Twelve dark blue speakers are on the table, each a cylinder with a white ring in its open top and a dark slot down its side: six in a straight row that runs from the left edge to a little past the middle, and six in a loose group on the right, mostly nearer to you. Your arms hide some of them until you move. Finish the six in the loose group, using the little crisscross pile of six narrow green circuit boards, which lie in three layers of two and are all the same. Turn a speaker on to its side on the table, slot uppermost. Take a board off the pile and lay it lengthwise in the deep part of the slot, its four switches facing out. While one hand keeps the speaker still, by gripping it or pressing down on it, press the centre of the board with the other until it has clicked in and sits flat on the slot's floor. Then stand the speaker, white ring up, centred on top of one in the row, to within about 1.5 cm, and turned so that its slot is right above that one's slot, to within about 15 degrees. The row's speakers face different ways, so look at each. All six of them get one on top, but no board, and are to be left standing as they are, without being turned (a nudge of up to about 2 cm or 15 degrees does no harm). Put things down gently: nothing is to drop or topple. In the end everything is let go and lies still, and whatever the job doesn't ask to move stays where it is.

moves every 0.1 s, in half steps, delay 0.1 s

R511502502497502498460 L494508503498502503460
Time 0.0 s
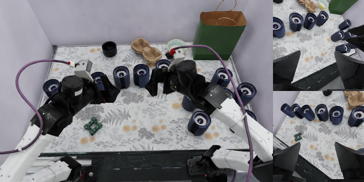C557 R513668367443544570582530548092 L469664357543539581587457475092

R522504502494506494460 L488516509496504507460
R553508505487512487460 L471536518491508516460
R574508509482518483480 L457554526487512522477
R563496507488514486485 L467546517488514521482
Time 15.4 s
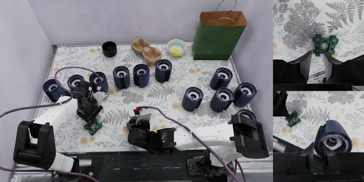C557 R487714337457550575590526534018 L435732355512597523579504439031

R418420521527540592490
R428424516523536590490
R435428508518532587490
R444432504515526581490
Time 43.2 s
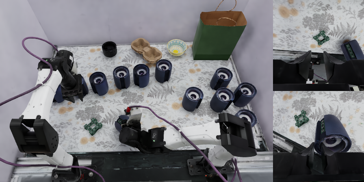C557 R478715335452557567588528539016 L428699365500598521598496518034

R464422498488466488490
R460424502490466489490 L499504502
R453426505490466489490 L499504502
R447430508492466490490 L500504500
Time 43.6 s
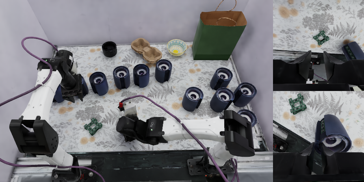C557 R481713333456575549584516552016 L428698365501598521598496518034

R447434508493466489490 L500504500
R449438507491464488490 L500504500
R454442508492464486490 L500504500
R457446510490464485490 L500504500
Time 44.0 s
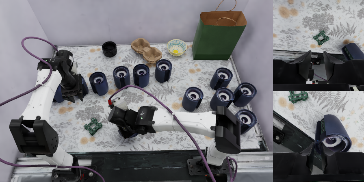C557 R479712333462586535578509563016 L428698365501598521598496518034

R462450510491464483490 L500504500
R467456508490464482490
R473460507489464480490
R479468504488462477490
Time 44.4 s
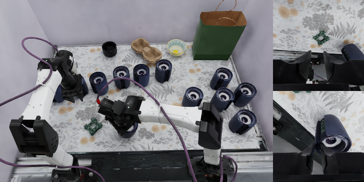C557 R477710333472593521567503574016 L428699365501598521598496518034

R485474503486462473490
R490484501486466476490
R498490499490472478490
R506492497491478481490
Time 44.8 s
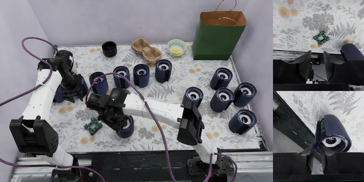C557 R473710334485598509551500586016 L428699365501598521598496518034

R506490497494484487490
R504490498495490492490
R503490499498494496490
R500486500
